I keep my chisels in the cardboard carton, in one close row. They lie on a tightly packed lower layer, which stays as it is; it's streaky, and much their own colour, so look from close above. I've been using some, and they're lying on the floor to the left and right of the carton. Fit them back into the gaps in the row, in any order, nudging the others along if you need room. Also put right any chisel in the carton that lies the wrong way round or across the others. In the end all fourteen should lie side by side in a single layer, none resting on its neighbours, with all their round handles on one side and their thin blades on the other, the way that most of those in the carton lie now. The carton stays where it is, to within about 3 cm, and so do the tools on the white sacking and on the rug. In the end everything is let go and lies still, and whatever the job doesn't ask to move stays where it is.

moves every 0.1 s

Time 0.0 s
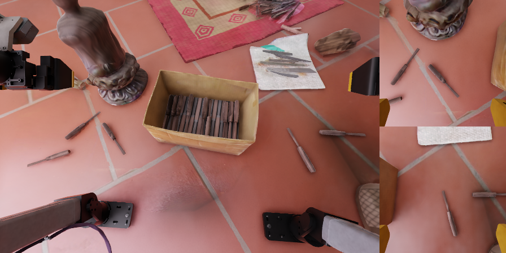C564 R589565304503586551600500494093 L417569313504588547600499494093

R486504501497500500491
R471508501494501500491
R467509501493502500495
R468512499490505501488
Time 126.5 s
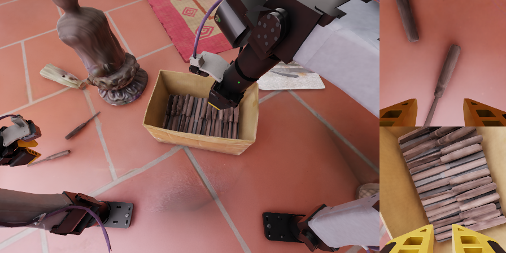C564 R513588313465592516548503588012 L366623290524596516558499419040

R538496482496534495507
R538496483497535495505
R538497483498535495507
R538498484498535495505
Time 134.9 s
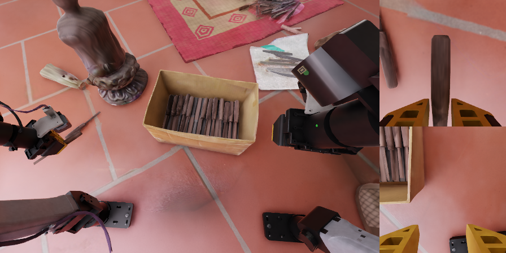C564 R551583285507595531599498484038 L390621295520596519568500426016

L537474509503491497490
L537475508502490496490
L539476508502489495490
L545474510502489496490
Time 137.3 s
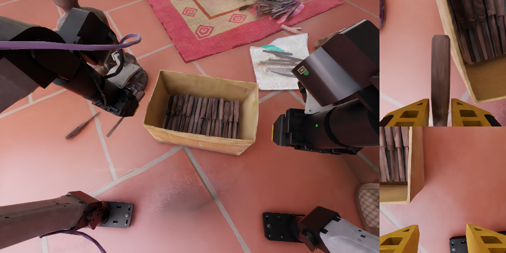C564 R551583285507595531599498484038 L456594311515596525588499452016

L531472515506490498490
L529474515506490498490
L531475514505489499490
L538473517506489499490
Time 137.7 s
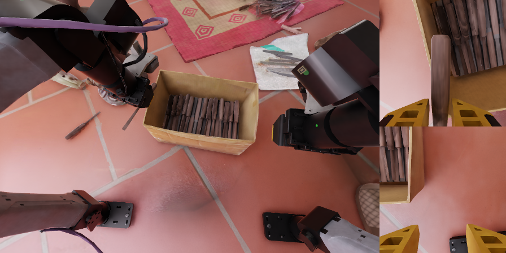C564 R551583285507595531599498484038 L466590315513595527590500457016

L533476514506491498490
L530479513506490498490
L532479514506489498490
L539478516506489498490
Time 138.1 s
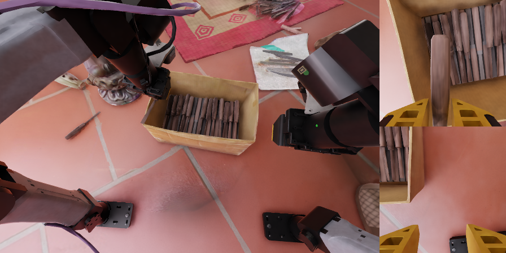C564 R551583285507595531599498484038 L477587318511595529593500463016

L533481512506491498490
L531486511505491498490
L532489512505490499490
L540490516506490499490
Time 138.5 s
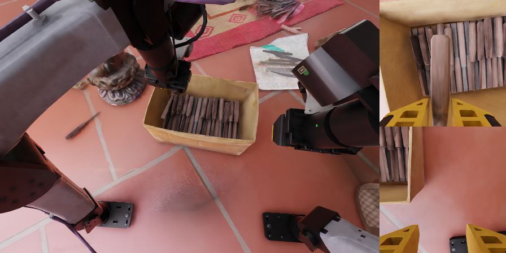C564 R551583285507595531599498484038 L487586321509595530595501468016

L533491512506492499490
L526502508505492499490
L520510508505491498490
L525517511506491498490
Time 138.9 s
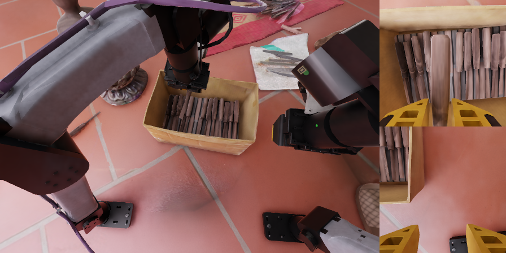C564 R551583285507595531599498484038 L497591323507595530596501474016

L521515511506493498490
L521522511506495497490
L517526511507495497490
L515529512508495496490
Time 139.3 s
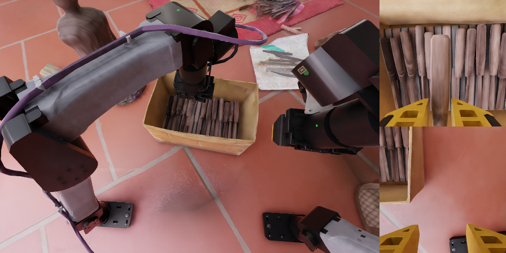C564 R551583285507595531599498484038 L499603322502596528597505477016

L516517513509496495490
L517510514510497493490
L517504515511498492490
L514506512510498494490
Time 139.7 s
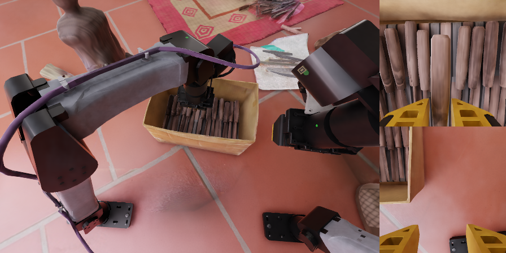C564 R551583285507595531599498484038 L500612323502596528598505479016

L513501511510498494490
L514495512510498493490
L514493511510498493490
L513491511509498494490
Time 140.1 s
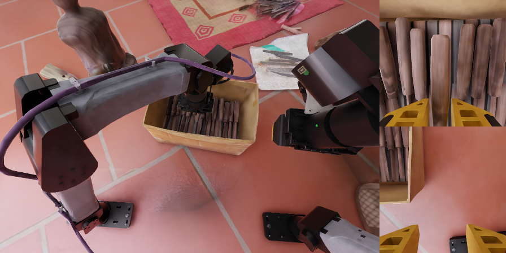C564 R551583285507595531599498484038 L500618323502596528598504479016

L512490510509498494490
L512490510509498494490
L510492509508498495490
L511489509508499495490
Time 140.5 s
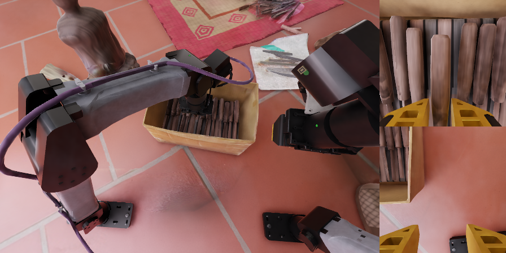C564 R551583285507595531599498484038 L501621323502596529598504480016

L511486509509499495490
L511485509508499495490
L510484508508499496490
L511482509508499495490
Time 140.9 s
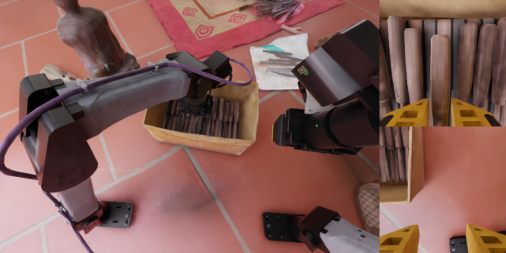C564 R551583285507595531599498484038 L501622323503595530598504480016

L510482509508499495490
L510483508507499495490
L507484506506499496490
L505485505505499497490
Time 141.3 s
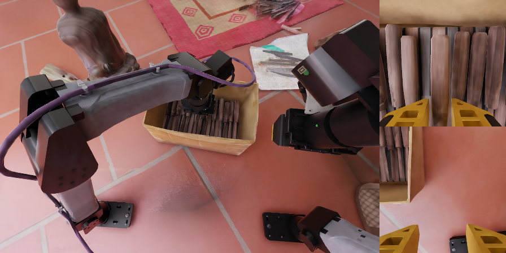C564 R551583285507595531599498484038 L503621325504594533598503480016

L503486504504499497490
L502489503502499498490
L502493502
L501497501
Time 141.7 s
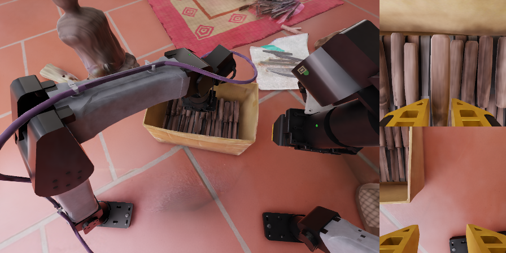C564 R551583285507595531599498484038 L504617326506593537598501481016

hold
L498502499
L498502499
L498502499
L498503498
L498503498
L498503498
L498503498
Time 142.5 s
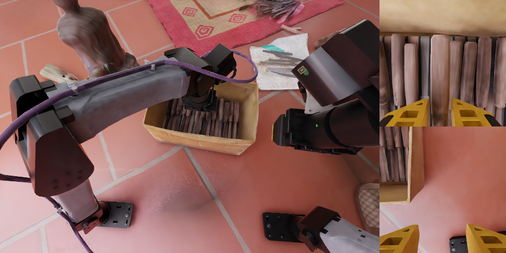C564 R551583285507595531599498484038 L504617326506593537598501481016

L499502499
L500502499
L500502500
L500502500
L500502500
L500508499
L500512499
L499515499
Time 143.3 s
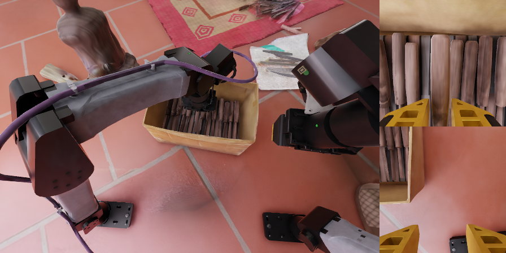C564 R551583285507595531599498484038 L503617326506593536598501481016

L499518498
L499519499
L500519500
L501519501
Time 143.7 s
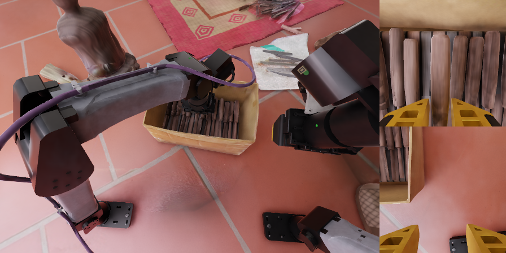C564 R551583285507595531599498484038 L503620325505593536598502481016

L501518501
L501515500
L501513500
L501512500
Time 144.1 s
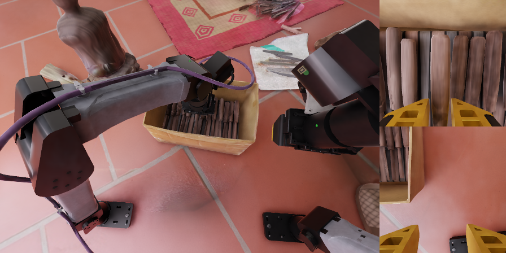C564 R551583285507595531599498484038 L503621325505593536598501481016

L501512500
L500512500
L500510500500501500514
L501507500
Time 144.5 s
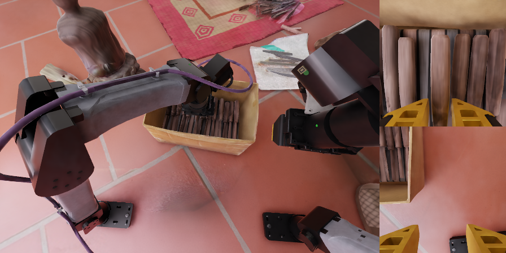C564 R551583285507595531599498484038 L503623325506593536598501481023

L501504500
L500503500500501500491
L499503499499501501490
L499502498499501501494
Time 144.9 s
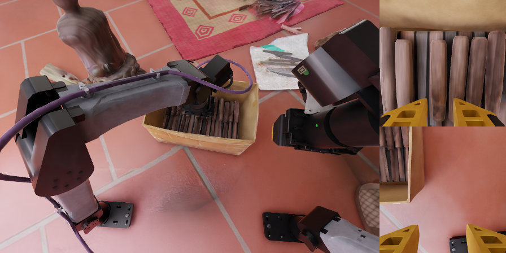C564 R551583285507595531599498484038 L503624326507593537598501481020

L499501498
L499501499
L499501499
L499501498
L499501498
L499501499
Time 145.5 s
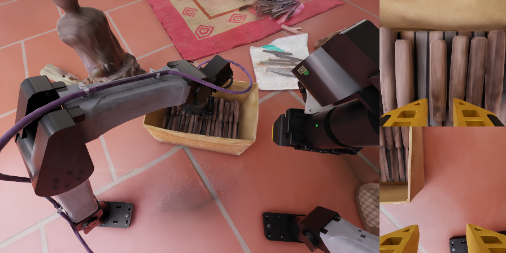C564 R551583285507595531599498484038 L503624326507593537598501481020

L499501499
L499501499
L499501498
L500501498
L499501498
hold
L500495499
L500489499
L494472500500498500500
L490454501501496499500
L480437501501492498500
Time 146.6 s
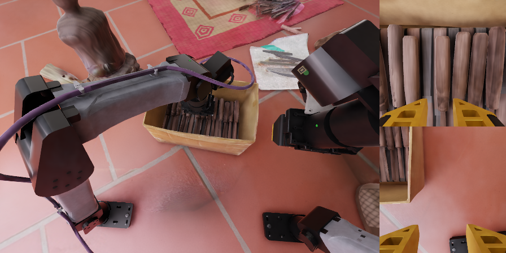C564 R551583285507595531599498484038 L502620325504594535598503481020

L468426499502487497500
L453425496502480497500
L461441495502483497500
L457450492502480498500
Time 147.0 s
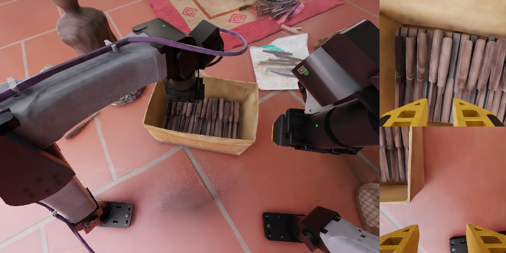C564 R551583285507595531599498484038 L492603324501594534600501494020

L456463491502477499500
L450466491502473500500
L458469494504477499500
L455475492504476500505
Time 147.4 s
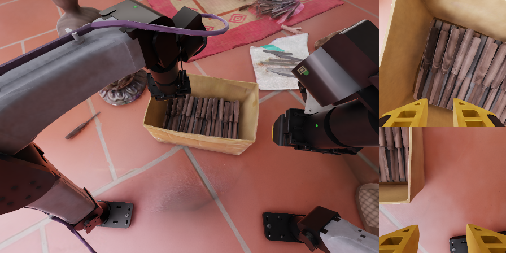C564 R551583285507595531599498484038 L482597322495595532599501513020

L452481490504474500505
L460486492503479501500
L458486492504477501500
L456487492504475501500
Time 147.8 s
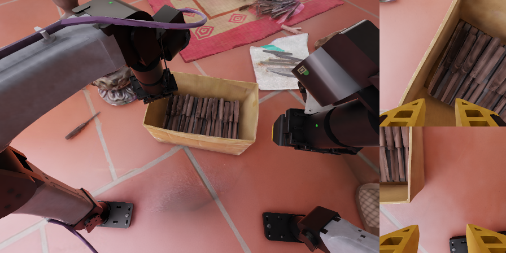C564 R551583285507595531599498484038 L472596320489595530595501532024

L448488489503471501500
L443487489504469501500
L444488488504468501505
L445490487504468501505
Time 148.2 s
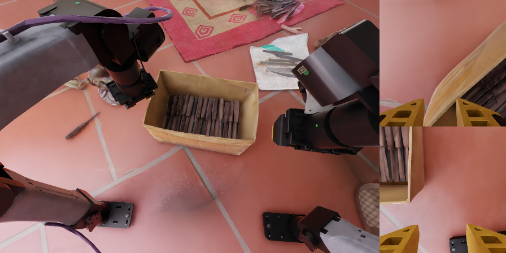C564 R551583285507595531599498484038 L459596318482595525584502554026

L447493489503469502500
L447496490503469502500
L448498491503469502500
L448499491503470502500
